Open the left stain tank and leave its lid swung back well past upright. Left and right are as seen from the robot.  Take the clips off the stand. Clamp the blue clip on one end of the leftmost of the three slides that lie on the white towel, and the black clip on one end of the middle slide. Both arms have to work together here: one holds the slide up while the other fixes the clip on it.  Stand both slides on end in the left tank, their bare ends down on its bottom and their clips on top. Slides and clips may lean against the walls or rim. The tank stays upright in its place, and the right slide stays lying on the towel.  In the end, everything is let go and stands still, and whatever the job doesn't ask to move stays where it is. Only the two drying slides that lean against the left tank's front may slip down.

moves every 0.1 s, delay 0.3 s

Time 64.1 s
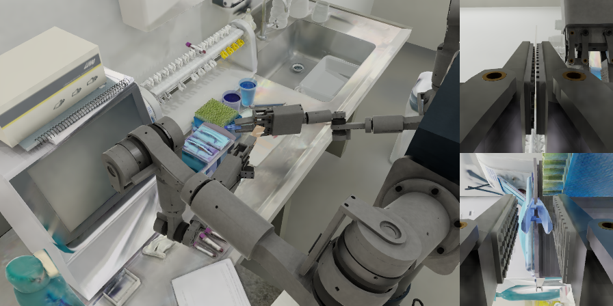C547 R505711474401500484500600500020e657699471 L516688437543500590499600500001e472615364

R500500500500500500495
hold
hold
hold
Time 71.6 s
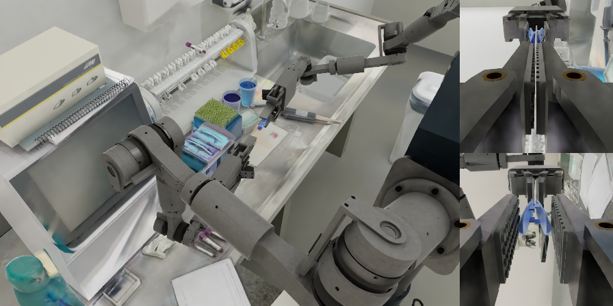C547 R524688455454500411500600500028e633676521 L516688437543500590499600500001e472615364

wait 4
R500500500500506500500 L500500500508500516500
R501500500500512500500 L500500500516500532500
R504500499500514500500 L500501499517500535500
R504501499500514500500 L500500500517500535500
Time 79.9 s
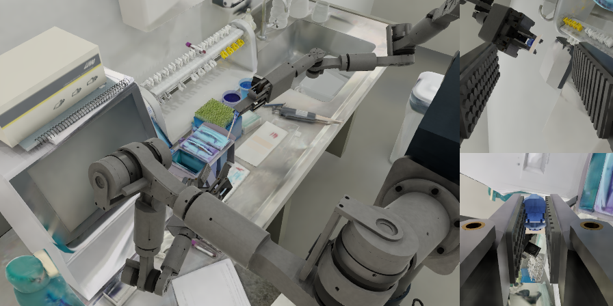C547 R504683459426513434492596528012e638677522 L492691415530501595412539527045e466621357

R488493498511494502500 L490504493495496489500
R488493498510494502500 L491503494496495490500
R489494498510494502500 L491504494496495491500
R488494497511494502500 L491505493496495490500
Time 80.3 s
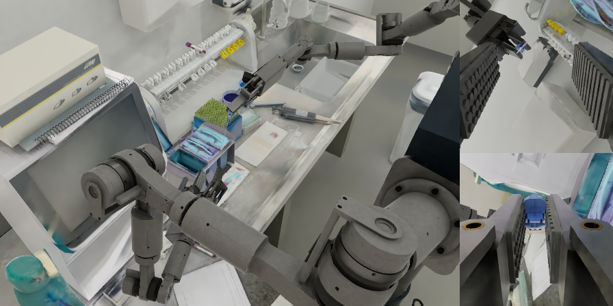C547 R500681459432522430486590542012e628670526 L488692412523503597418554518045e464621354

R489494496510494502500 L491504494496496490500
R489494496510494502500 L491504494496496490500
R488494495511494502500 L490504494496495490500
R490494495510494502500 L492504494496496491500
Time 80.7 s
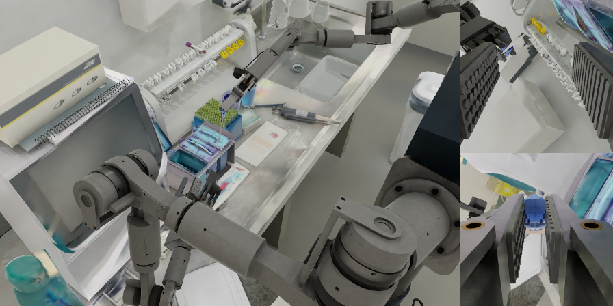C547 R495679457438532429480582554012e618662529 L485695409517507598426567508045e462621350

R490495495510494502500 L492504494496496490500
R488495494511494502500 L490505493495495489500
R490494494510494502500 L491504494496496491500
R490494494510494502500 L491503494496496491500
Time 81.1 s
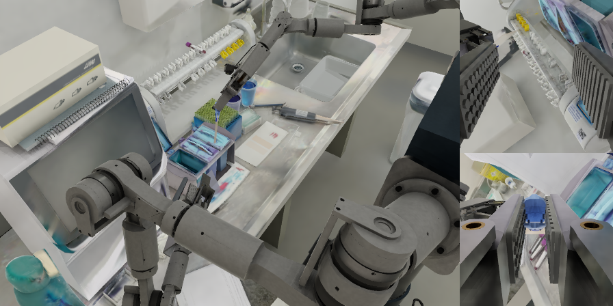C547 R491677456443542429472571564012e608654529 L481697407512511599437578499045e460619347

R489496493511493502500 L490504493495495489500
R491496493509494502500 L491503494497496491500
R491495492509495502500 L491504494497496491500
R490496491512493502500 L490505493495495489500
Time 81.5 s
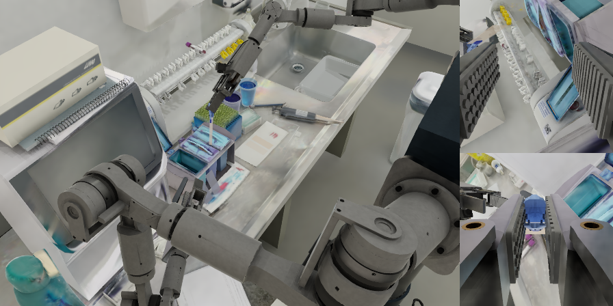C547 R486676453449553432462557573012e598645527 L476699403506517598454588488045e458617344

R491496492510494502500 L492504494496496491500
R491496492509495502500 L491503494496496491500
R491498491511493502500 L490504493495495489500
R493497491510494502500 L491503495496496492500
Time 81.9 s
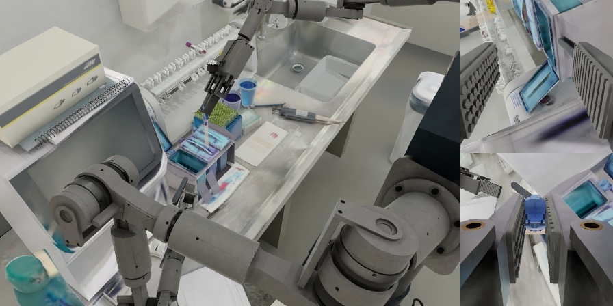C547 R483675450453561436455546577012e590638524 L473701401503522598466592481045e456615342

R492497491510495502500 L492503495497496492500
R492499490511493502500 L492504494496495491500
R493498491509494502500 L493503495497497493500
R493498490509494502500 L494502497498498494500
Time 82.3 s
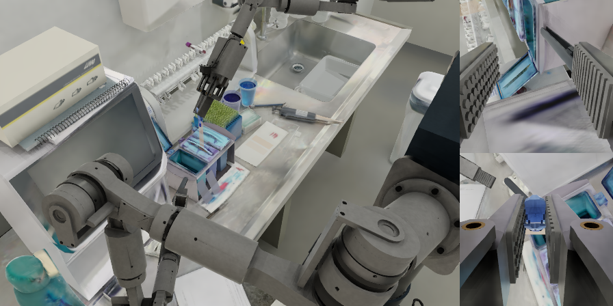C547 R479674447457569442447533579012e583631519 L469703398500528596482594473045e455611340

R492500489512493502500 L495503496497497494500
R494499490509494502500 L496501497498498496500
R494500490509494502500 L497500498499499497500
R493502489512493502500 L497501499499499497500
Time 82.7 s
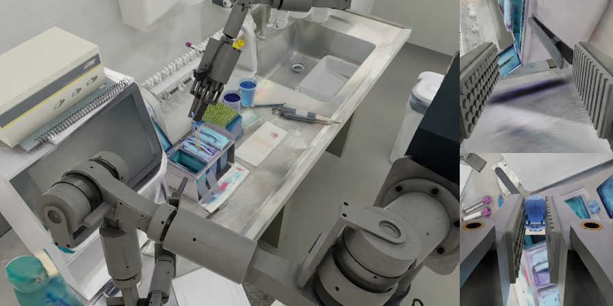C547 R476675443460578451438517577012e575624511 L466705396499533594495594467045e454609338

R495500491510495501500 L498501499
R492502495505497501500
R488505498503498501500
R488506499502499500500
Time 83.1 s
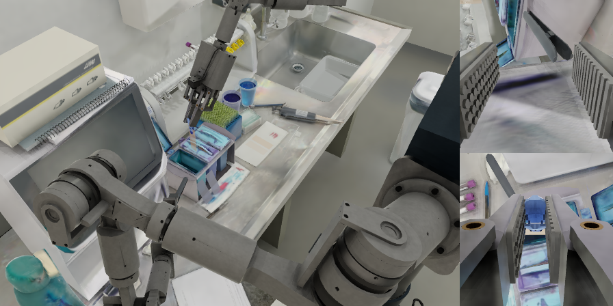C547 R474675438462583459431504572012e570618503 L465705395499534594500594466045e454607338

R489505498502498500500
R491507499
R492510500
R494510500
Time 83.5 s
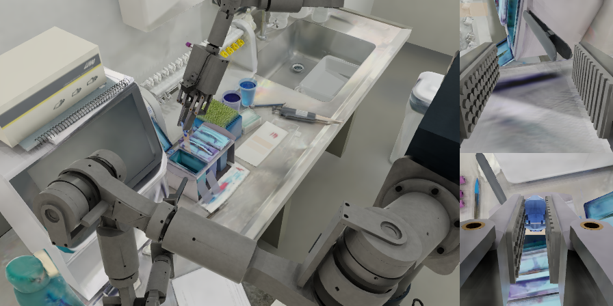C547 R469678438463585462429501571012e567617498 L465705395499534594500594466045e454607337

R497511499
R499513500
R501510500
R501510500 Le498498495
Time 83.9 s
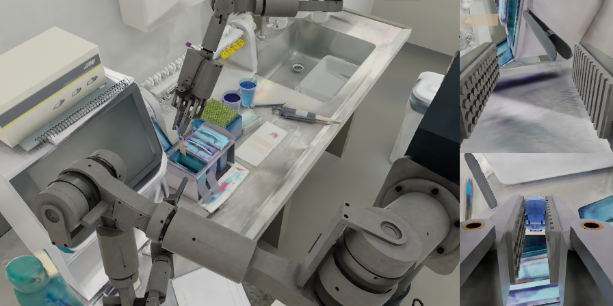C547 R466682438463585462429500570012e566617493 L465705395499534594500594466045e454607337

R500512500 Le498498494
R500514500
R500514500
R501509500
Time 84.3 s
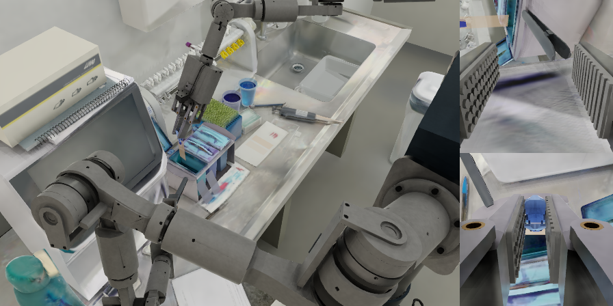C547 R466686438463585462429500570012e566620493 L465705395499534594500594466045e454607337

R501509500
R500512500
R500514500
R500514500
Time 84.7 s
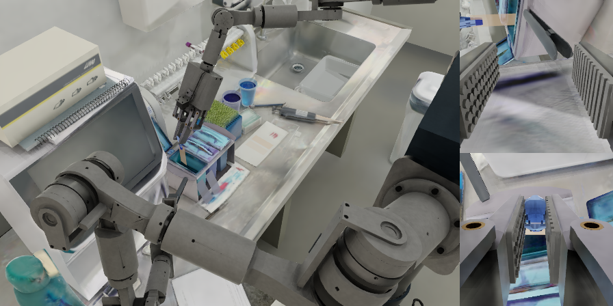C547 R466691438463585462429500570012e566623492 L465705395499534594500594466045e454607336

R501513500
R501513500
R500514500
R500514500
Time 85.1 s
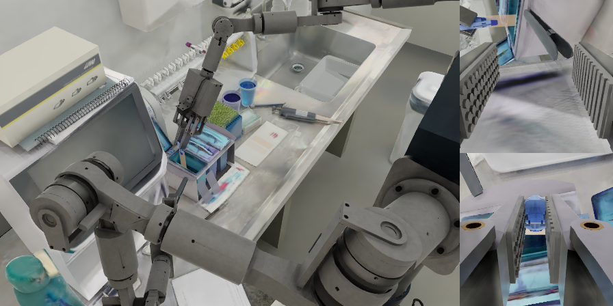C547 R466696438463585462429500570012e566626491 L465705395499534594500594466045e454607336

R501514500
R501513499
R500513499
R500514500
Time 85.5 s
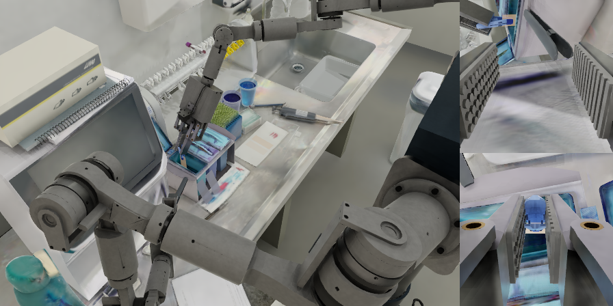C547 R466702438463585462429500570012e567628490 L465705395499534594500594466045e453607336

R501515500 Le498498495
R501512500 Le498498494
R501509500
R500508500
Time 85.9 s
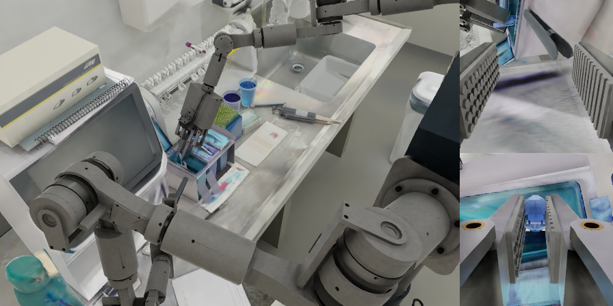C547 R466708438463585462429500570012e567631489 L465705395499534594500594466045e453607336

R500508500
R500507499
R500504499500500500514
R500502500500500500513
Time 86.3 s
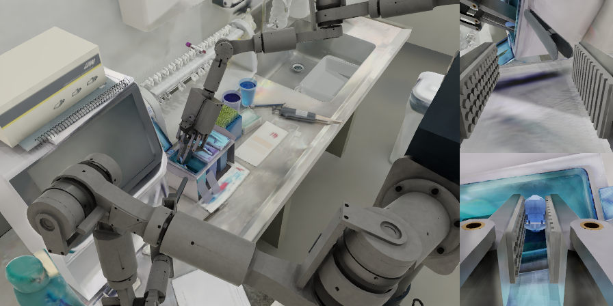C547 R466712438463585462429500570012e567633488 L465705395499534594500594466045e453607335

R500501501500500500510
hold
hold
hold
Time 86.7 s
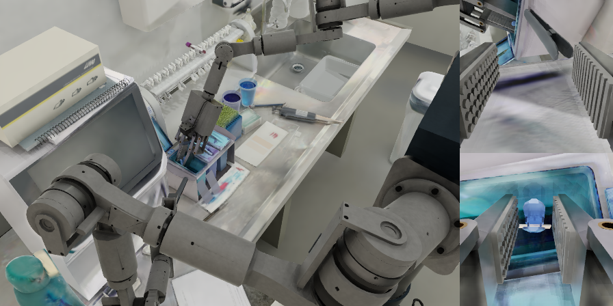C547 R466714438463585462428500570023e567634487 L465704395499534594500594466045e453606335

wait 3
R500494500
R500487500
R500488500
R500488500500500500516
R502487500500500500516
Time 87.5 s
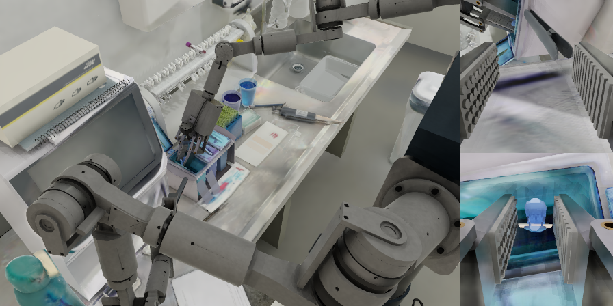C547 R466712438463585462429501570023e567633488 L465704395499534594500594466045e453606335

R502486500500500501512
R501486500
R501486500
R505488499
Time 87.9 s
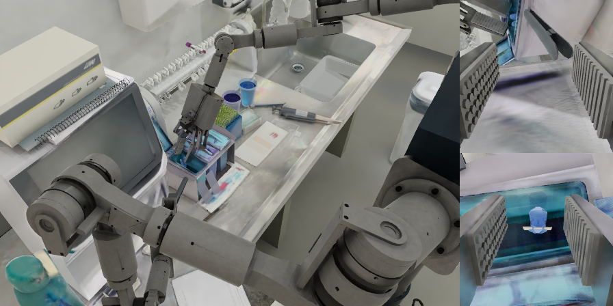C547 R466707438463585462429500570037e567631490 L465704395499534594500594466045e453606335

R509490498
R510491499 Le498498495
R510491499e504503509 Le498498494
R509491498e504503508
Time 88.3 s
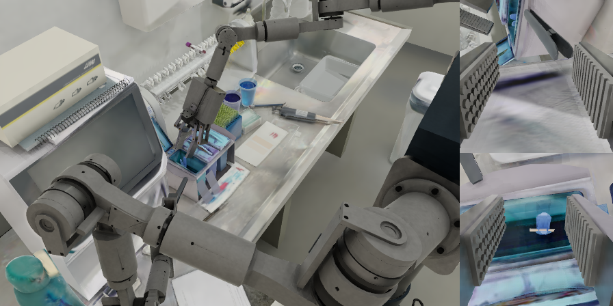C547 R468701437462584462429500570038e568630494 L465704395499534594500594466045e453606334

R509491498
R510491498
R508493499
R508492499
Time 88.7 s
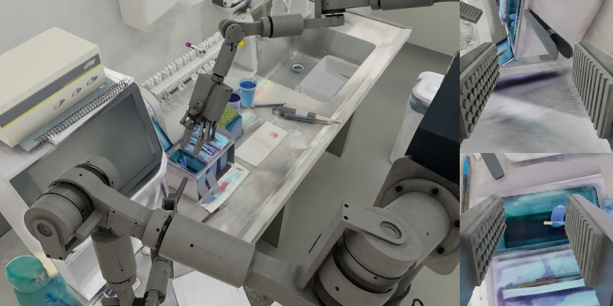C547 R473697436462584462429500570038e570630498 L465705395499534594500594466045e453606333

R510491498
R510491498
R510491498
R510491499
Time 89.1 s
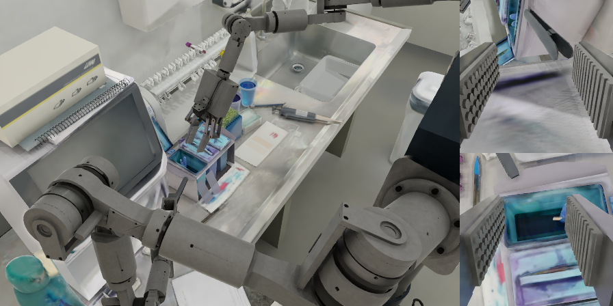C547 R477694435462584462429500570038e572629502 L465704395499534594500594466045e452606333

R509491498
R509491498
R507493499
R507493499
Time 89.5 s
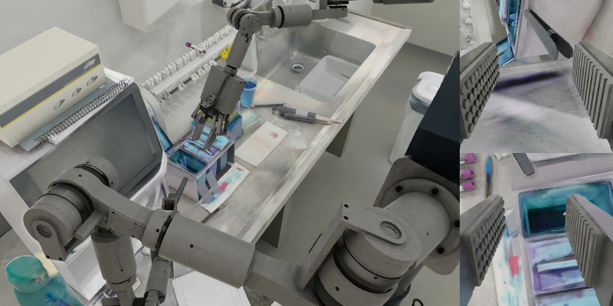C547 R481690435462584462429500570038e573628506 L465704395499534594500594466045e452606333

R509492498
R509492498 Le498498494
R508492498 Le498498494
R507493499
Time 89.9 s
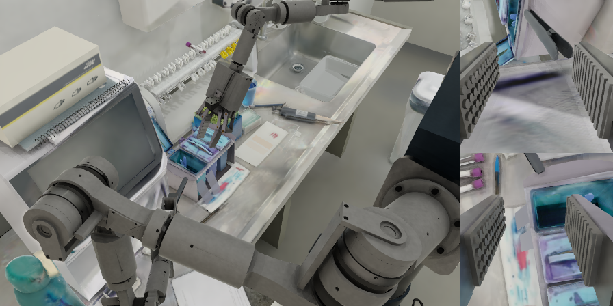C547 R485687434462584462429500570038e574626508 L465704395499534594500594466045e452606333

R507494499
R506494499
R503496499
R503497499
